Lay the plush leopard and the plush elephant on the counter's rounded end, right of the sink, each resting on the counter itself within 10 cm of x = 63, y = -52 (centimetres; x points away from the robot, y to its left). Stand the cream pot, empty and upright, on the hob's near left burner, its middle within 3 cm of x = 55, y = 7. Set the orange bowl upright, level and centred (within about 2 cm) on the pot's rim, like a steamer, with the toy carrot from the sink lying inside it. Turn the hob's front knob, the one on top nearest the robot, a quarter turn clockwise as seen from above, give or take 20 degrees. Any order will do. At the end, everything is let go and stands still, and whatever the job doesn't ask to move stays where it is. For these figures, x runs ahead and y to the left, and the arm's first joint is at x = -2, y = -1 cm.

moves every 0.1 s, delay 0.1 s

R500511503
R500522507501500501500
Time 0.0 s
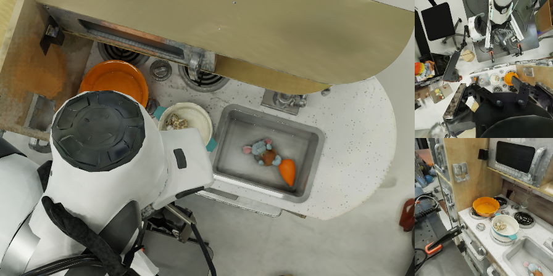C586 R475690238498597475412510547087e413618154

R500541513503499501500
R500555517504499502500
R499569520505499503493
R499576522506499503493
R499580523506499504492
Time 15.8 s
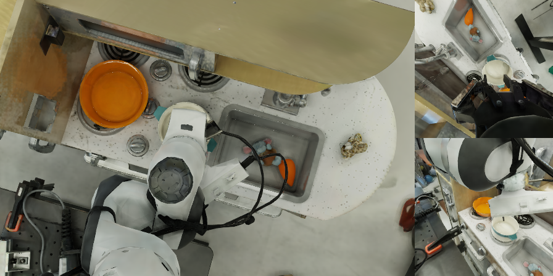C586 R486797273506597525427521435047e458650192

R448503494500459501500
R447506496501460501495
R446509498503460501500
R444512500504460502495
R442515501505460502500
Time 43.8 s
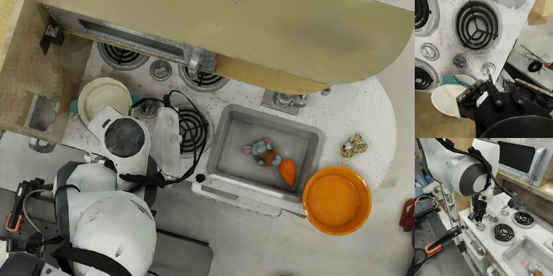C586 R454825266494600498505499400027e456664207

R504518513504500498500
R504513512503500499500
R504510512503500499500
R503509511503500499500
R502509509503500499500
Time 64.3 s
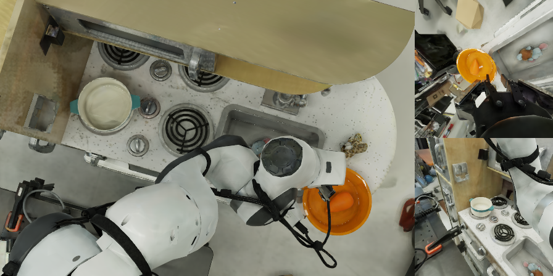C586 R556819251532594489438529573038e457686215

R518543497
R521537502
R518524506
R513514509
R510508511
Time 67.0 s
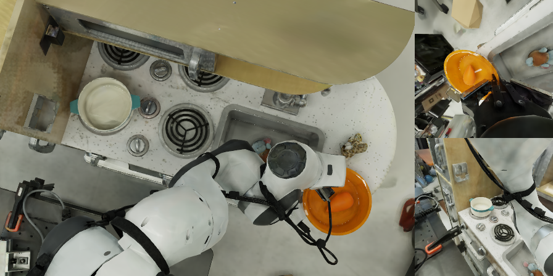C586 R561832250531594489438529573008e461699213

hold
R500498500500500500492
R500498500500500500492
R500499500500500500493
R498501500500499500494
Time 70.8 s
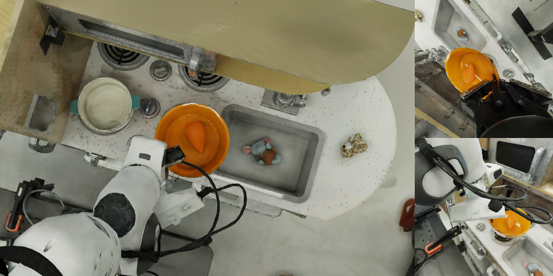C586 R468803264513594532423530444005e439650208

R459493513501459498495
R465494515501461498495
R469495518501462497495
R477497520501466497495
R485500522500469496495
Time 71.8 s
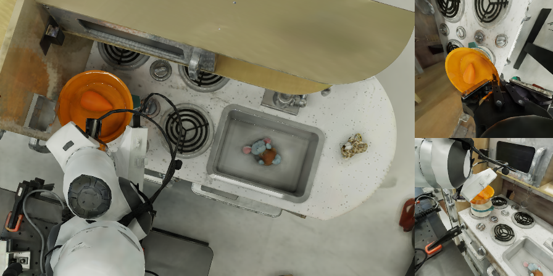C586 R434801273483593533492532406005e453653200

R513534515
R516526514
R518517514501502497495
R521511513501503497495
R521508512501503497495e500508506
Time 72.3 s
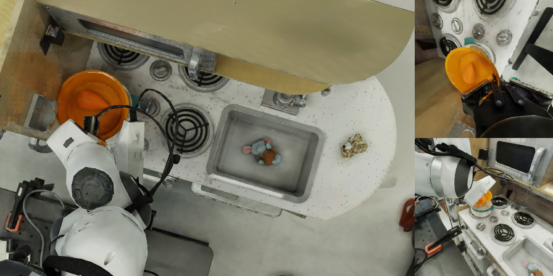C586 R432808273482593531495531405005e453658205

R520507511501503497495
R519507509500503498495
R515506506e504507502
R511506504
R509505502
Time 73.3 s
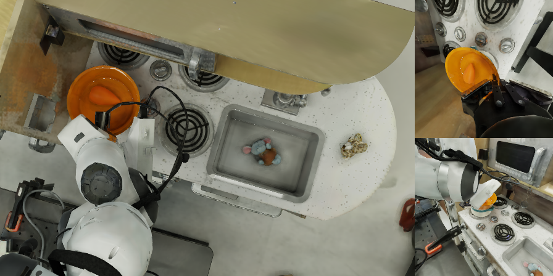C586 R438811276485593532493531405005e454661206

R499498500
R499498500
R500498499
R501498499
R501498499
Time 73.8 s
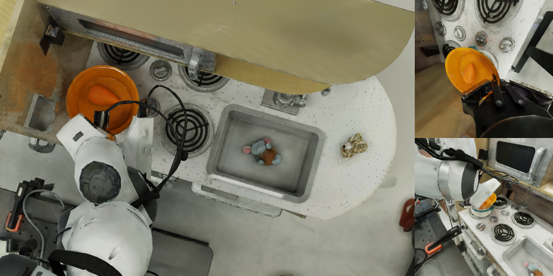C586 R437810277485593532493531405005e454660206

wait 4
R499501499
R498503499
R498504499
R498504499
R499504499500500500514
R499504499500500500513
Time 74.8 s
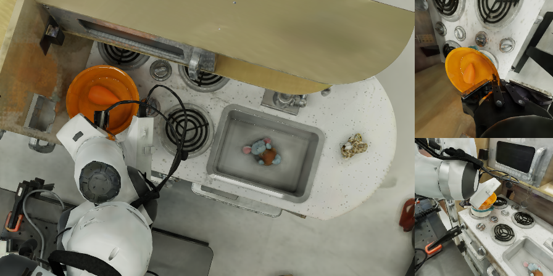C586 R437810277485594532494531405006e454660206

R499503499500500500532
R499503500501500500522
R500491498501500501521
R502480495501501501514
R506472491501501501505e515479469
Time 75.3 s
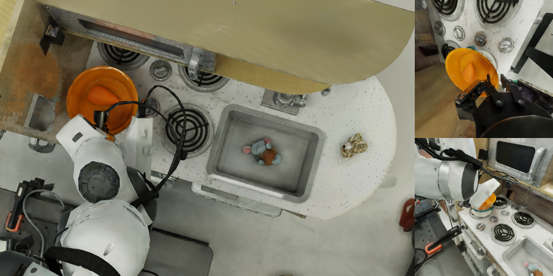C586 R437810277485593532494532405039e454659205

R511467485499501500500
R513466480498501499500
R513465479e518472452
R528470476496506497500
R542476475493511497500
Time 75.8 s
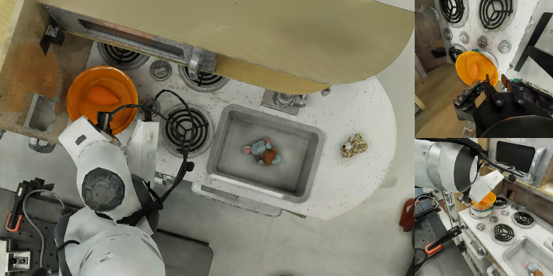C586 R442799274485593533489532406040e460653193

R561485474491518496507e509481462
R573491475490522495507
R580499477490525494509
R583503481491528494505
R585507486492529493507
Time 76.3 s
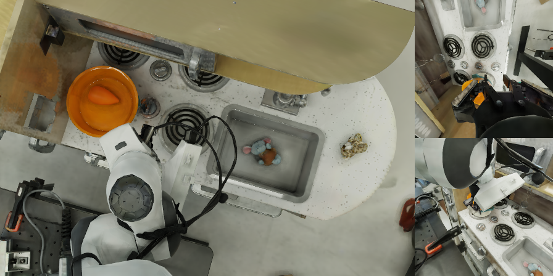C586 R469797265499597525464523410052e463649184

R586510488492530493500
R585516491493529492506
R584521494494528492500
R579530498496526493507
R576538501497524494500
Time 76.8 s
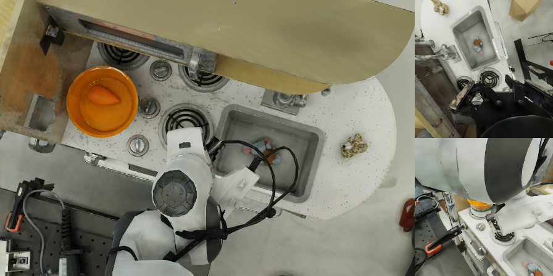C586 R501800259518597515435523427060e463652187

R570545503498521495505
R567550504498519495500
R561553506498517495500
R557554508499516495500
R545558513499512496500
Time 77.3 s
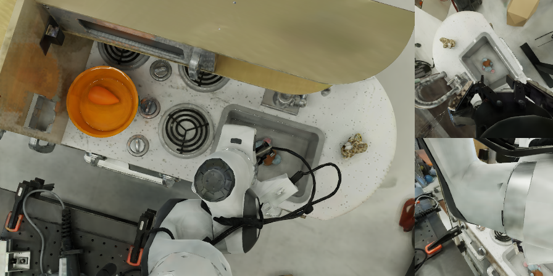C586 R525813259528596508421527445065e468666195

R535561516499509498500
R524556516499505499500
R516550514499503500500
R511536509
R509524504
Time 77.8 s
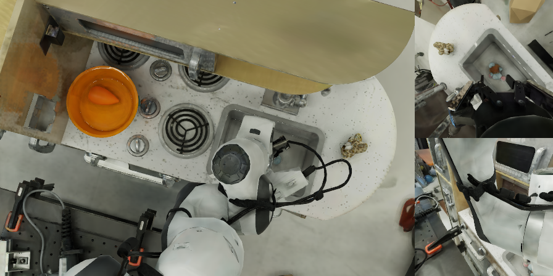C586 R533828265530595507419529450065e471681200

R507515501
R505510498
R503509497
R501510496
R500510497
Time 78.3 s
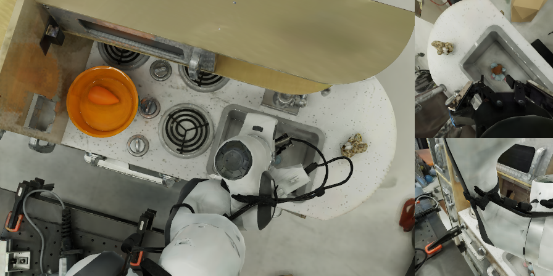C586 R535830265531595506418530451065e471685201

R499508499
R500505500
hold
hold
R501498499
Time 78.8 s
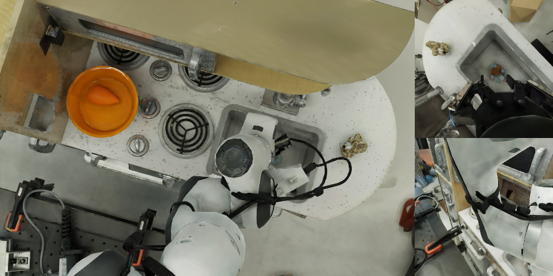C586 R534832265530595505418529451065e472687201

R500498499
hold
R498499499
R498499499
R499499499
R499499499
R499499499
R499499499503509500500
R500499498506518501500
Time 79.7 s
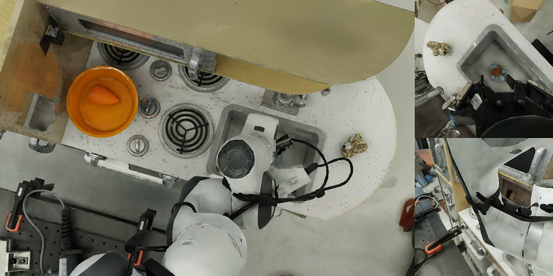C586 R535832265530595505417529452065e472687201

R500507498507521501500
R499515498506520500500
R499526499505514500500
R499534502504508499500
R502537505504504498500
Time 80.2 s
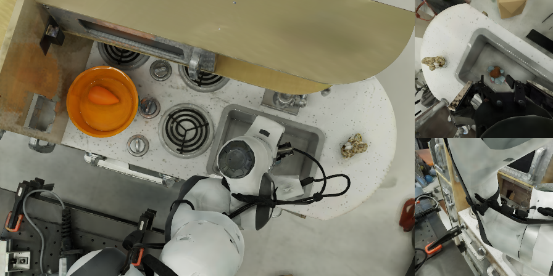C586 R533837263528596503408528471065e471690202

R505537507503502498500
R506531508503502498500
R507525509503501498500
R507516509503501497500
R507509509503501497500
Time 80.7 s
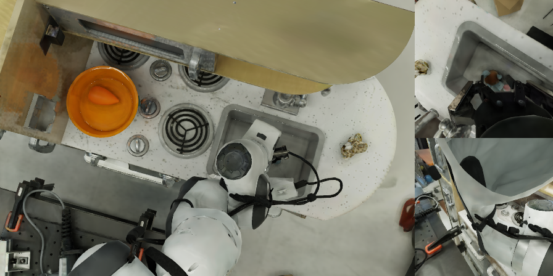C586 R533847263528596503408528473065e471699203

R506505508503501497500
R505503507503501498500
R505502506503500498494
R504503505503500498494
R503503504502500498489
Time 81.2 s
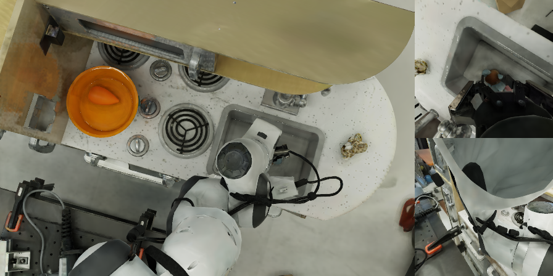C586 R534847264529596504408529473059e471701203

R501503503501501499494
R500502502501500499489
R500501501500500500493
R500501500500500500493
hold
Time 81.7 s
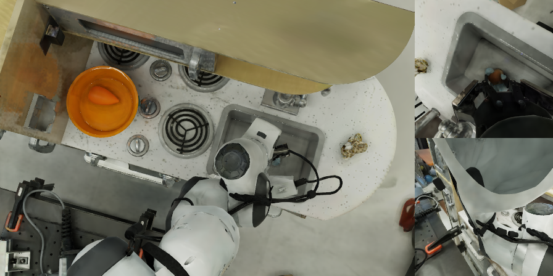C586 R535848265530595505408531474045e470702204

hold
hold
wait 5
R500499499500500500492
R500499499500500500492
R500499499500500500460
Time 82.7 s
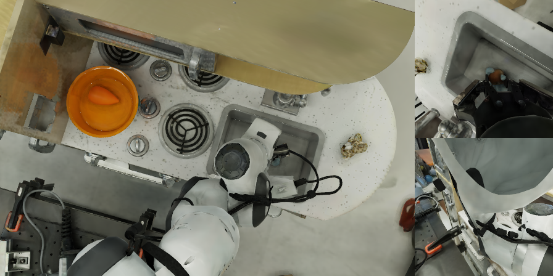C586 R535848265530595505408531474037e470702204

R500499499500500500462
R500499499500500500466
R500499499500500500469
R500499499500500500469
R500499499500500500469
R499488497500503500490
R497477495501505500490
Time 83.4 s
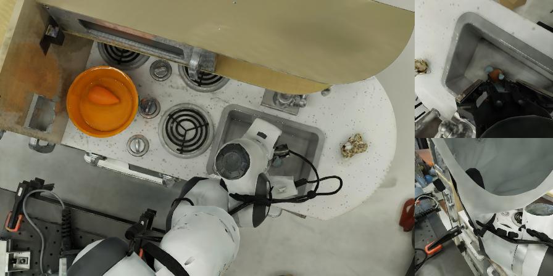C586 R535848265530595505408531475030e470700204

R496457492502509500490
R493440489502512500490
R492426485503518500490
R491418482503522501490
R498430478505529501490
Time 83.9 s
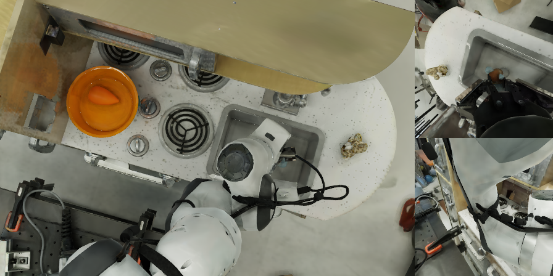C586 R538831264533594506406533493030e469689204

R504445475505534501490
R512468473505538501490
R517486475506539500490
R521496479507539499490
R525501482507539499490
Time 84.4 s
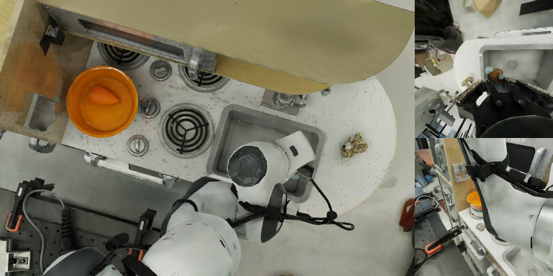C586 R546817257535594501414532539030e467676203

R529502485508539498490
R533503489508539497490
R535505491508539495490
R536506492508539495490
R535507493509538494490
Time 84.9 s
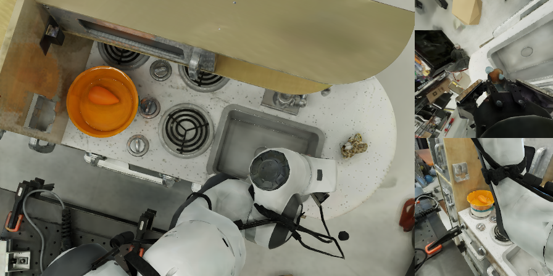C586 R558816250537593494446526580030e467680204

R536508494509538494490
R534514494508535494490
R532521495508532495490
R522531499505522496490
R514539502503514497490
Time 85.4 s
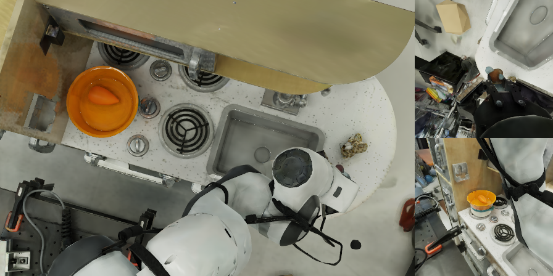C586 R570819246540591489487517598030e467689206

R507536504501507499490
R504529505500504500490
R504519505
R504512504
R504507503
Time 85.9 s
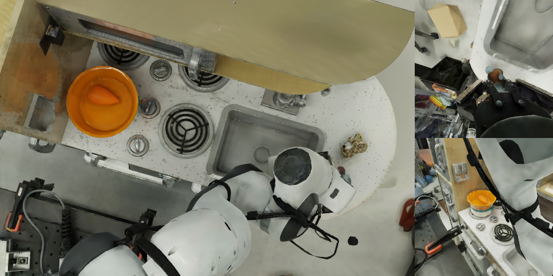C586 R571829247540591489493515599030e468698206

R503506501
R501505501
R500505500
R500505500498501501514
R499505500498501501505
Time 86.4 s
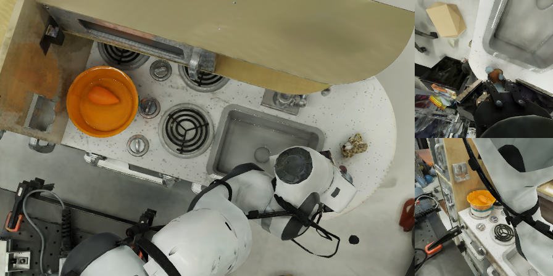C586 R572829247540591489493515599030e468700206

R500504501499500501540
R500503501499500500534
R499502501499499500532
R499500501499499500523
R499499500499499500513
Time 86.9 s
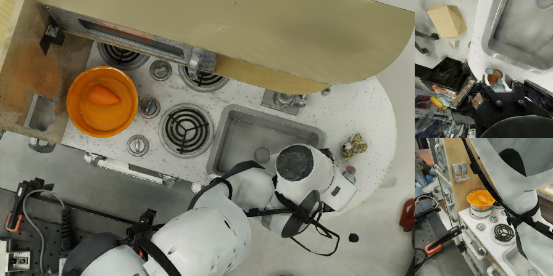C586 R572830247540591488494516599068e468702206

hold
hold
hold
hold
R496489500
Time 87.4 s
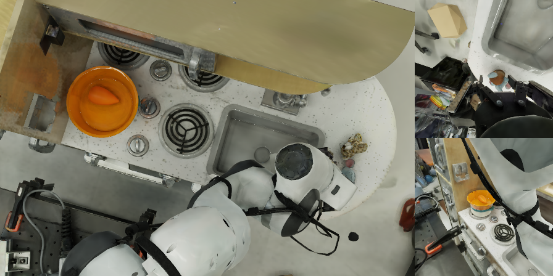C586 R572830247540591487493517598071e468701207

R493479501
R487465503
R480453503
R470448501
R462446499
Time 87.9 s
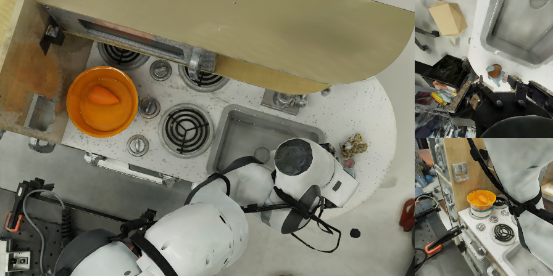C586 R571821250542590488493517598071e465694209

R454449497
R449453496
R443458495
R440461494
R445468494
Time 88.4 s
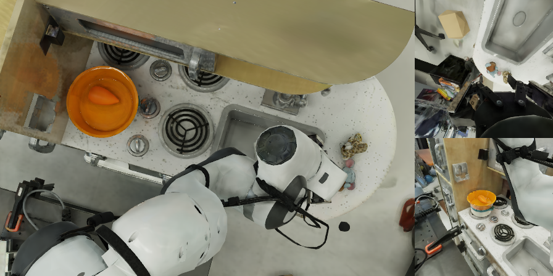C586 R559806252541590486493519598071e457677212

R452474493
R466482493
R478488492503500500500
R487493493503500500500
R491495494503500500500
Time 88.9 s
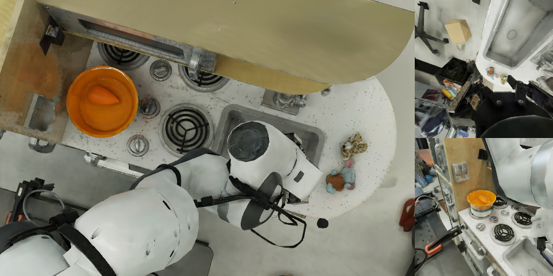C586 R548800251539591485493519598071e450667213

R492495497503500499500
R493495499503500499500
R493495499
R495496499
R496498500
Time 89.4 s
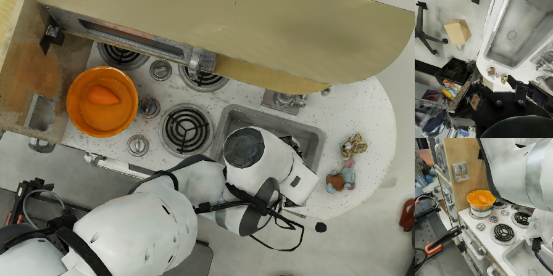C586 R547799250540591487494517598071e449665212

R498499501
R499501501
R500502502
R500502502
R501502501
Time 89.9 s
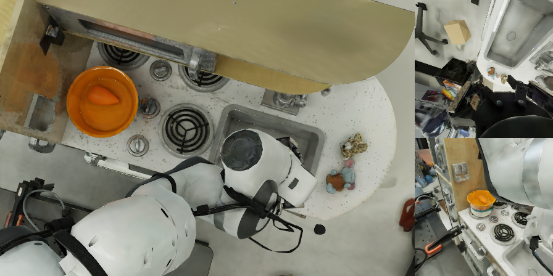C586 R546798250540591487494517598071e449664212

R501502500
R502502500
R502502500
R502502500
R502502500
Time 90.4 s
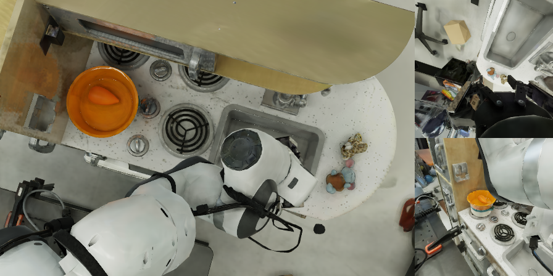C586 R546799251540591487494517598071e449664212

R502502500
R502501500
R502501500
R502501500
R502501500
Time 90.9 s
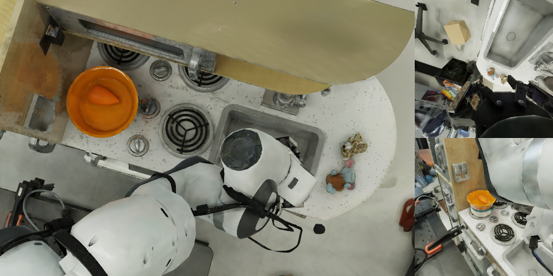C586 R546799250540591487494517598071e449664212

R502501501
R502500501
R502500501
R502500501
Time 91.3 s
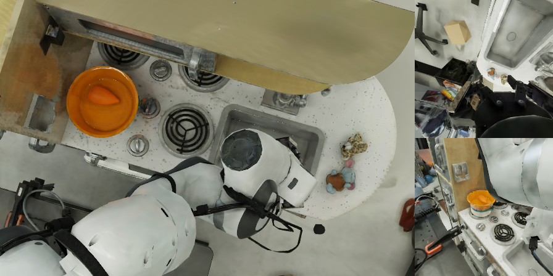C586 R546799250540591487494517598071e449664212

done
